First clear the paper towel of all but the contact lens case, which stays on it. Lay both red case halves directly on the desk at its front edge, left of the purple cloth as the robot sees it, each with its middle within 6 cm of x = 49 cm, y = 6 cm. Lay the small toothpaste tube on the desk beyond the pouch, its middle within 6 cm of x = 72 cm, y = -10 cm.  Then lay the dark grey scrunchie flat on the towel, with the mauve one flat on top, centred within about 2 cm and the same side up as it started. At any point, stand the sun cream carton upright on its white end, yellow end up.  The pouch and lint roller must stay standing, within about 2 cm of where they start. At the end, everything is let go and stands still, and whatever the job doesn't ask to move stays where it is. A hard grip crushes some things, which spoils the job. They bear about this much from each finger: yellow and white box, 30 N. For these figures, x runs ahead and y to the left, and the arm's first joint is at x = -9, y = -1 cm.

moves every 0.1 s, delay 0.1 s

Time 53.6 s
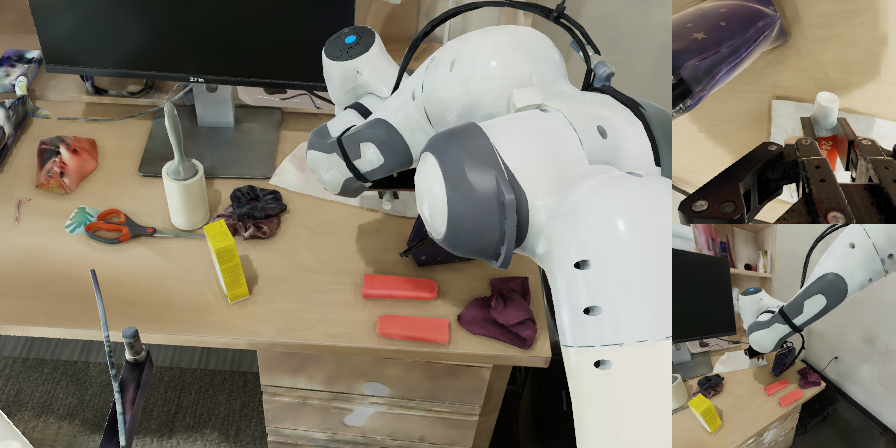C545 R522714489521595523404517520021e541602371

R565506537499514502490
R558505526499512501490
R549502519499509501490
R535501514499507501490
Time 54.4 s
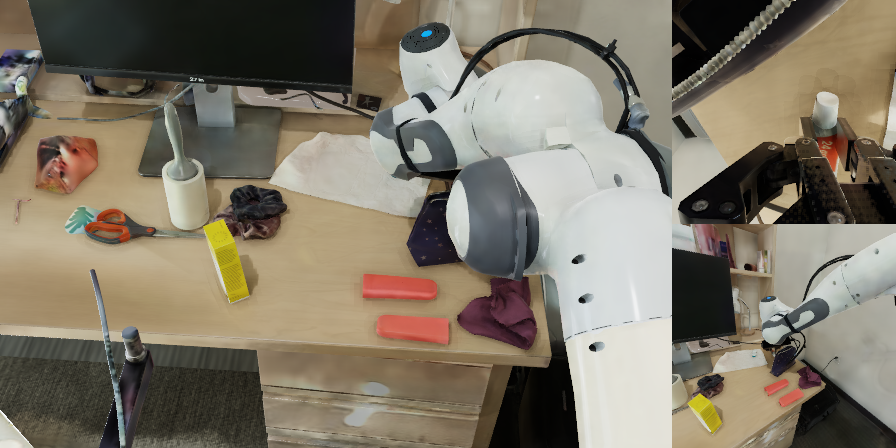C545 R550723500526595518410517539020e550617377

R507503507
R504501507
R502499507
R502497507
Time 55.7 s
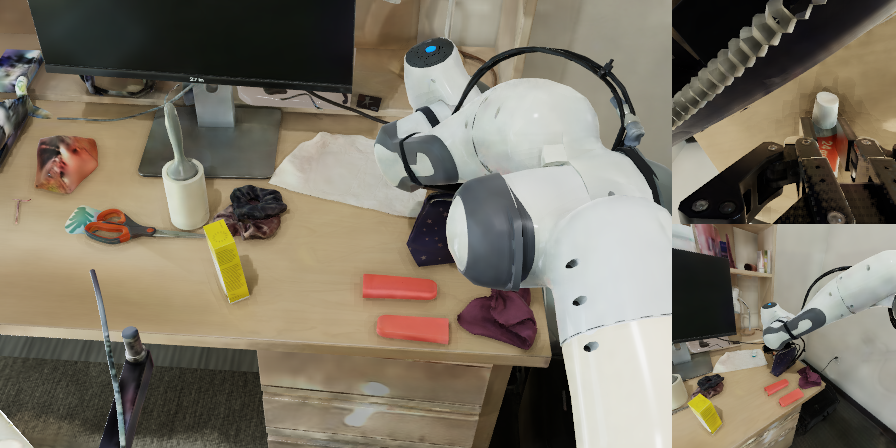C545 R552729500526595517410517540020e551623379

R502493503500499501526
R501496501499500501526
R499498499499500501525
R498500498499500501517
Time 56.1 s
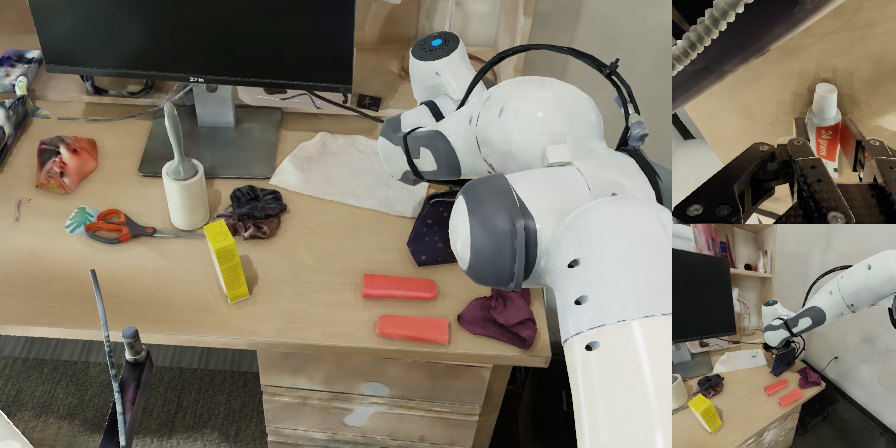C545 R553727502525595518410516540033e551623379

R497501498499500501508
R498501498
hold
hold
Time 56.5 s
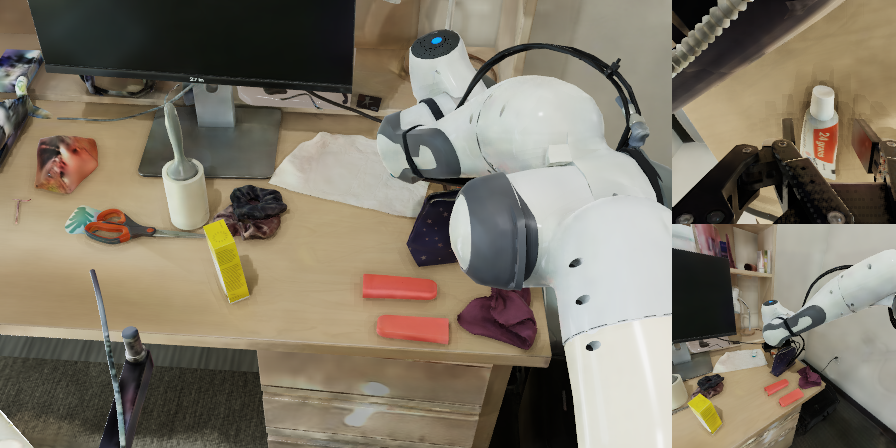C545 R553727502524596517409516539046e552623379

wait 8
R498490499
R496480498
R478470495500499500500
R462462492500498501500
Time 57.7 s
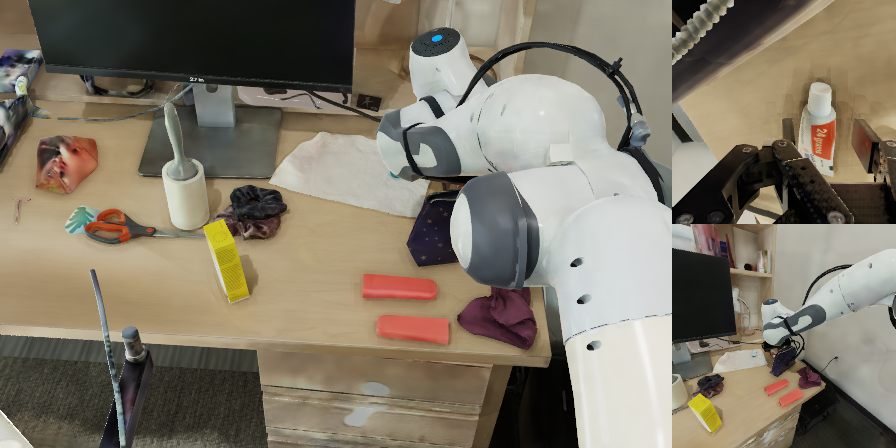C545 R552725502523596518409515540046e551622378

R436465487501494504500
R417472483502492506500
R407482480503490508500
R404489480504488510500
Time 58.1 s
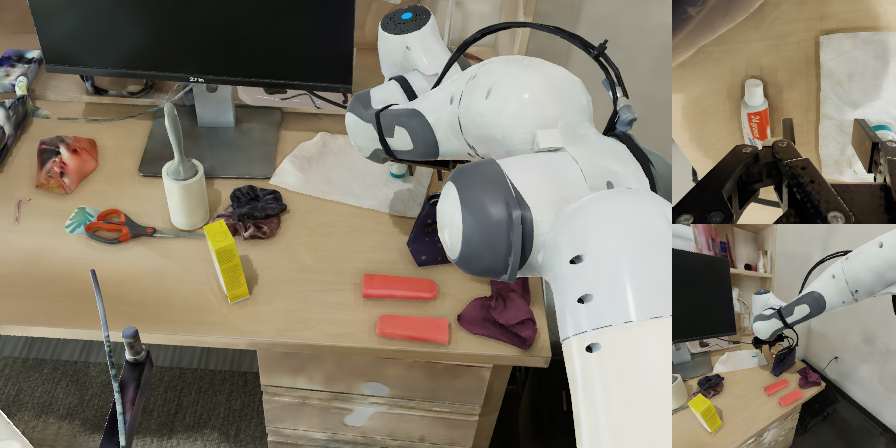C545 R533716502517596521406510533046e547617377

R404493482506487511500
R406495483507487511500
R408495485508486511500
R408495485508486510500
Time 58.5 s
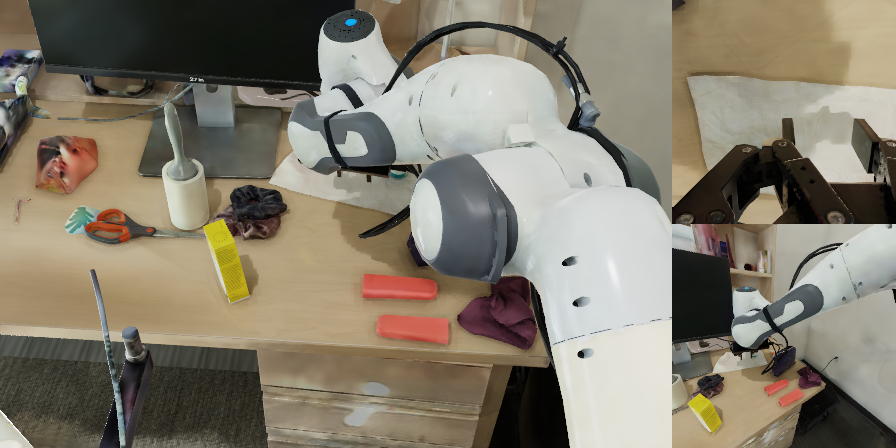C545 R502714499503596527402497521046e540614375

R417498488507489508500
R426503491506491506500
R446511496505494504500
R462517503505496503500
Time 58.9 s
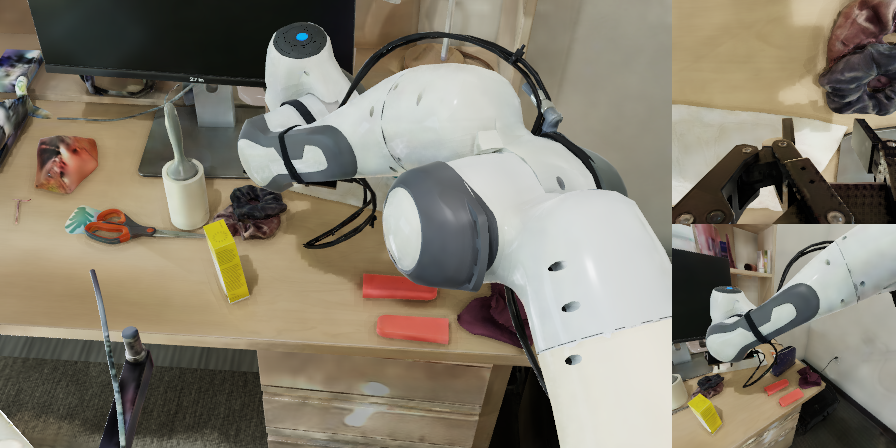C545 R478713494492595531401489509046e534615373

R479517507504498502500
R489515509504499502500
R493509508504499502500
R494504507503499501500
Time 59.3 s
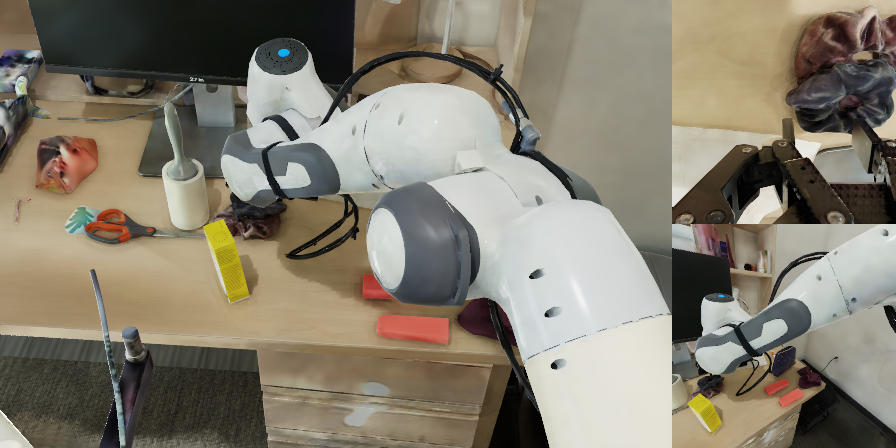C545 R472718494490594532401487507046e531620374

R494501505503499501500
R494500504
R494500503
R494500502
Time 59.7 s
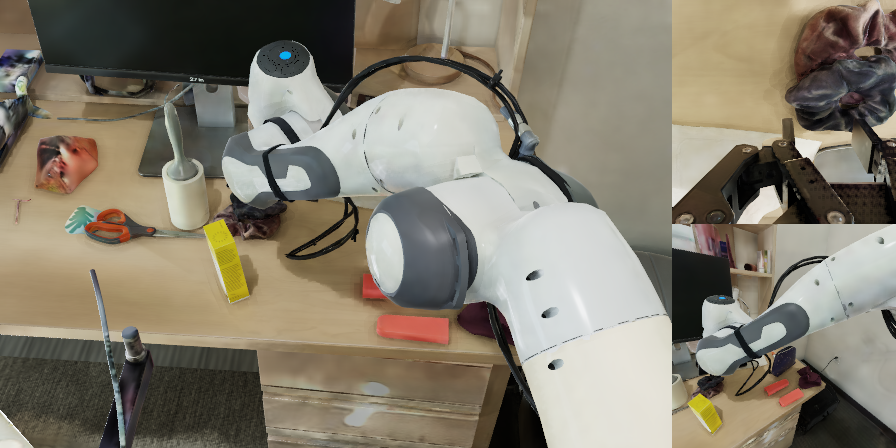C545 R472718495490594533401487507046e531622374

R495501502
R496501501
R498501501
hold
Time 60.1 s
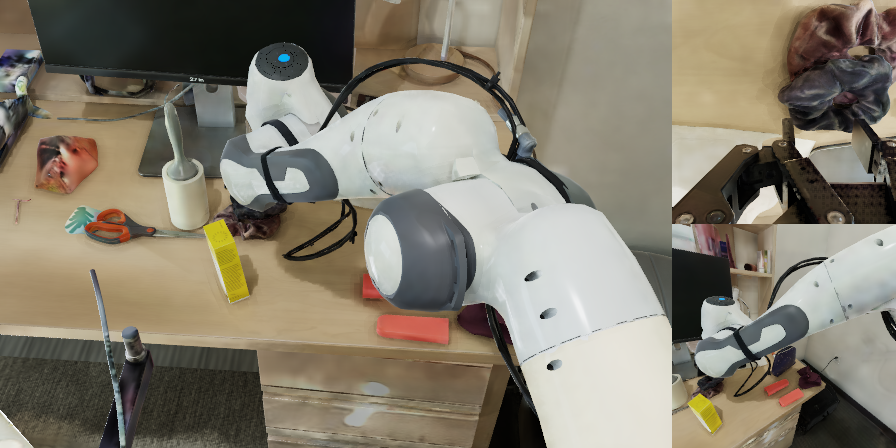C545 R470718496489593534401486506046e531622374

hold
R502499501
R502499501
R502500500
R502500500
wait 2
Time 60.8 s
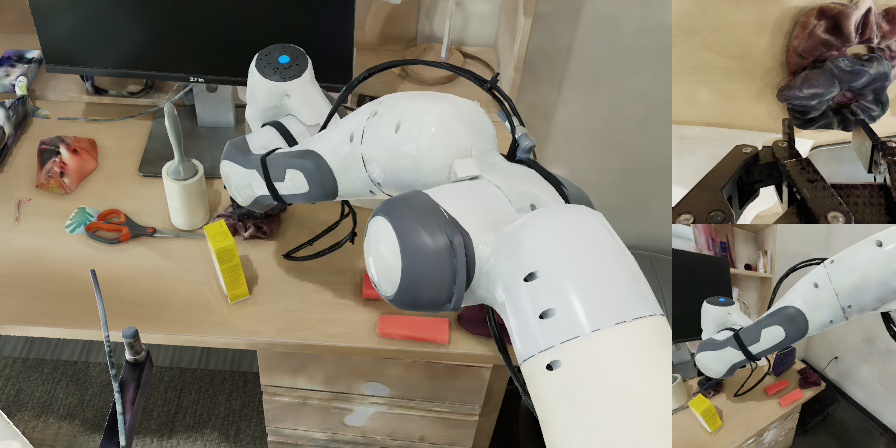C545 R470718496489593534401486506046e531623374

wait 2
R501504501502495500500
R502508503504490500500
R502513503506484501500
R503517503507481501500
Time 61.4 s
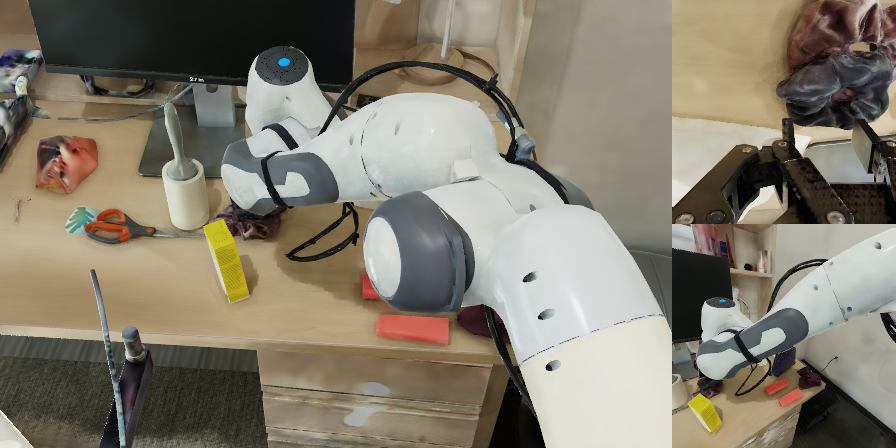C545 R470719497488592537401487500046e531623374

R502518501505485502500
R500516500502490502500
R498513499500494502500
R495511499500496502500
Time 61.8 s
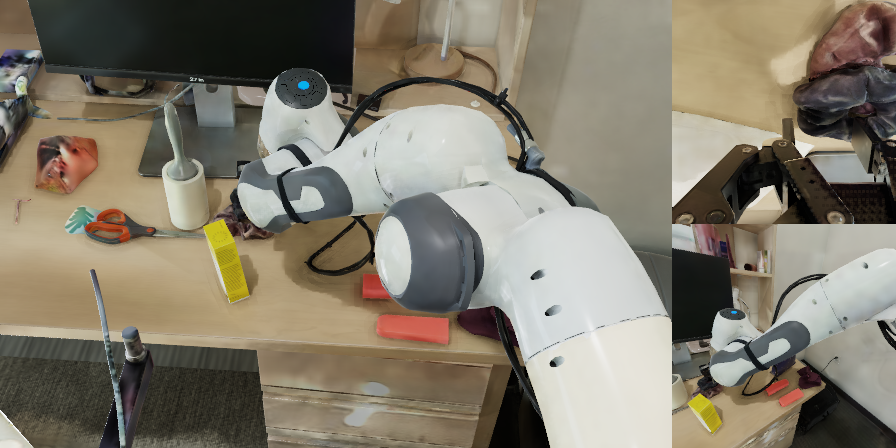C545 R471724498483590540402488486046e533626375

R495509501
R495509503
R496508504
R496507504
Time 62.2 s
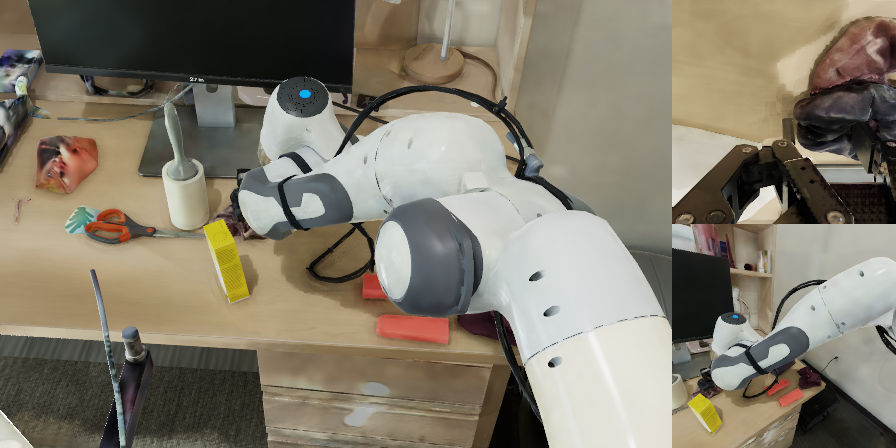C545 R471727498482590539402488483046e534628375

R496506504
R496505503
R496503503
R496501502
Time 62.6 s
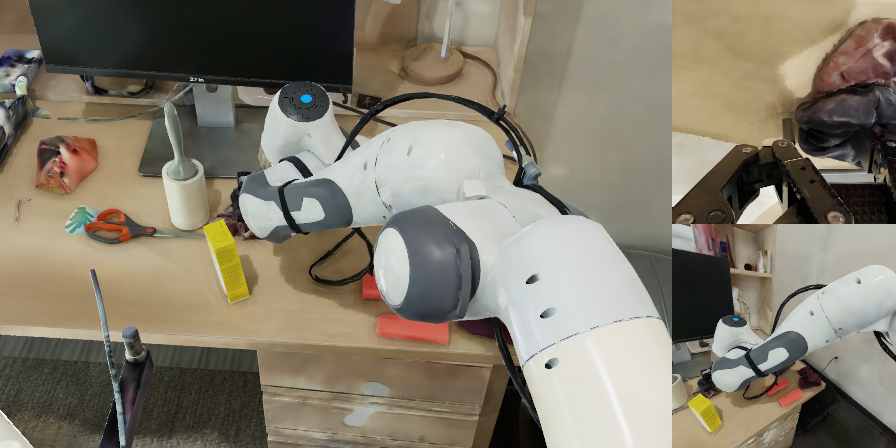C545 R471729498482590540402488483046e533631376

R496500502
R496500501
R496500501499500501460
R497500500499500501460
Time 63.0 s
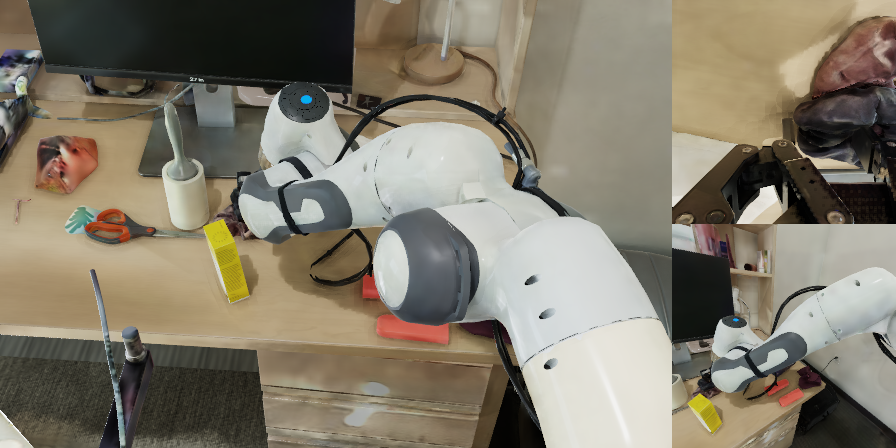C545 R470729499481590540402487483044e533632376

R500501500499500501460
R501501500499500500467
R503501499499500500476
R502501499499500500484
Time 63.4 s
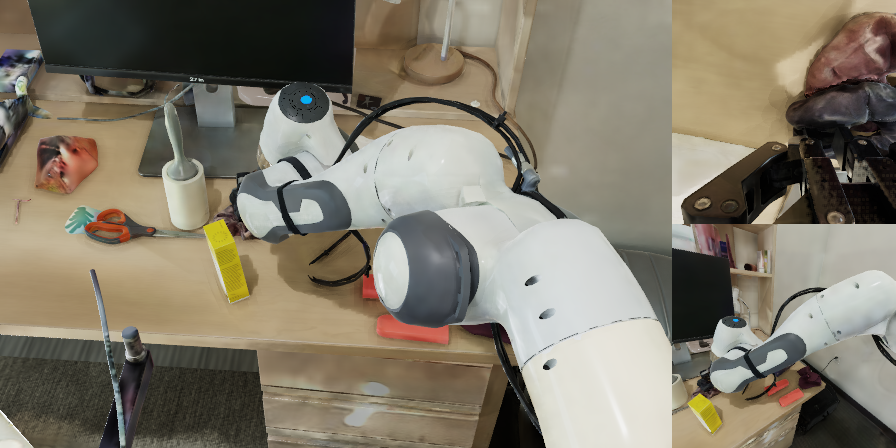C545 R469729499480589540402486483016e533633376

R502500499499500499484
R501500499499500499484
hold
hold
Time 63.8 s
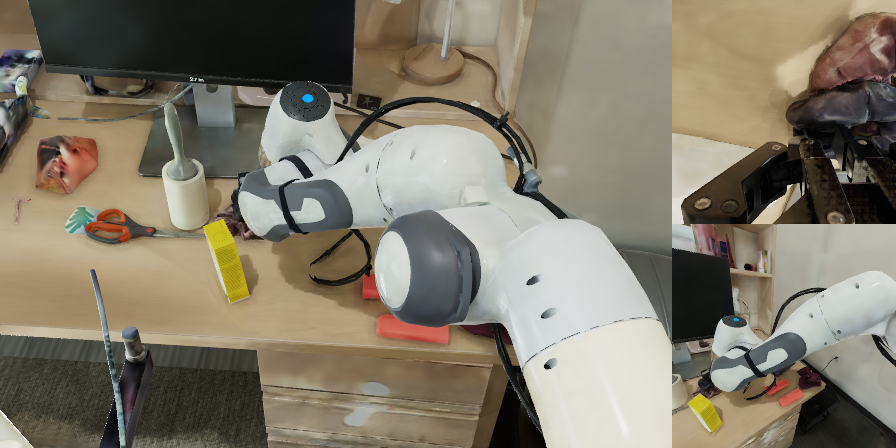C545 R470730499481590539402486483016e534633376

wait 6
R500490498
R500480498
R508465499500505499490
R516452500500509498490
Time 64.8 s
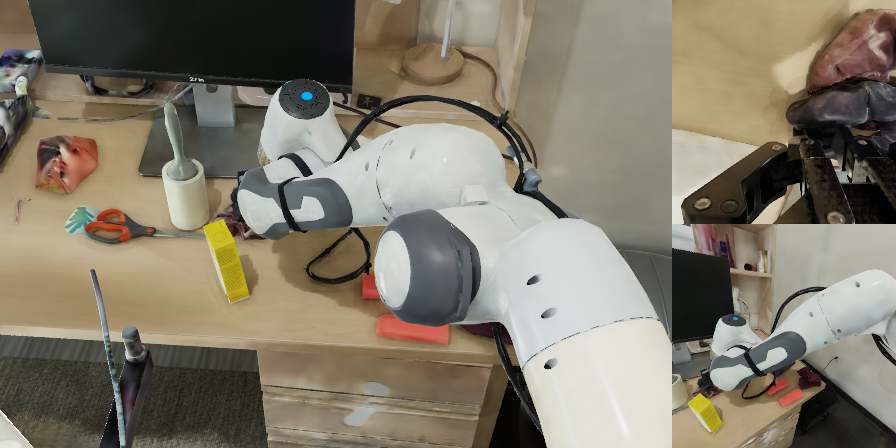C545 R470728500481590540402486483016e534631376

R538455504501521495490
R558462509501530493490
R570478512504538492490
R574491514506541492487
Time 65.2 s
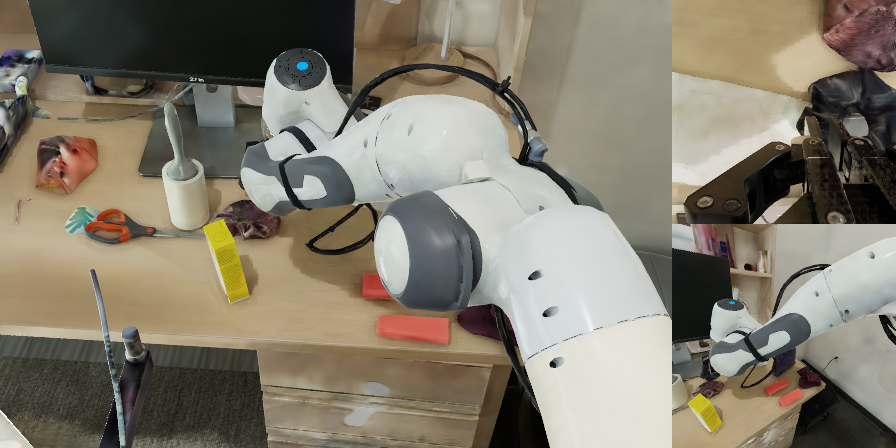C545 R478716504491589544401490500009e533624375

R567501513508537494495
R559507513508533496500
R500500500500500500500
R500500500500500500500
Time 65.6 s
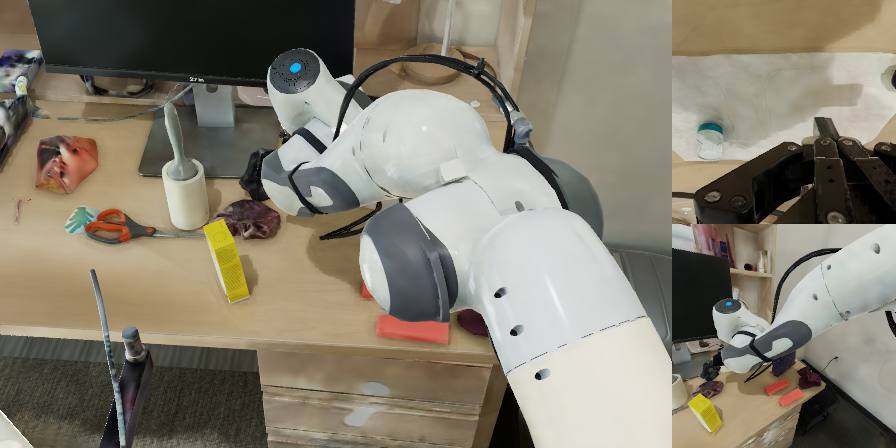C545 R495716508512586549405495531000e530622373

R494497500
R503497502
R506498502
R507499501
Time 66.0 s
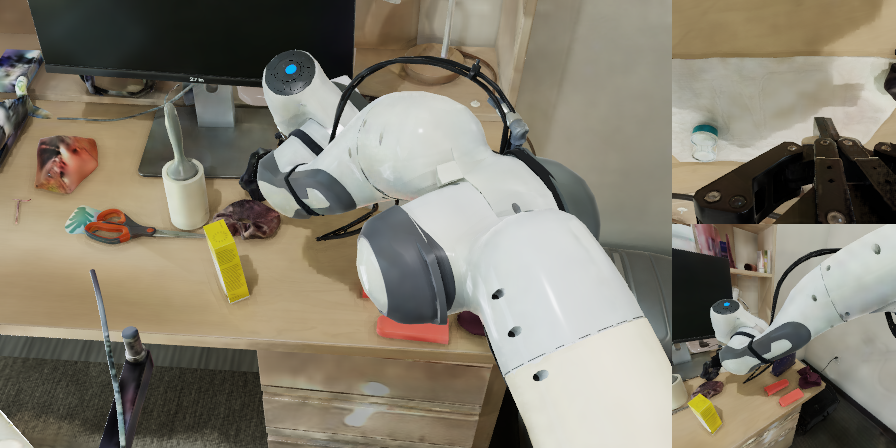C545 R492715508511586549405495530000e529622373

R507499501
R507490500500502501523
R506481499500502502523
R499470495501509511540
R491462491501517520540
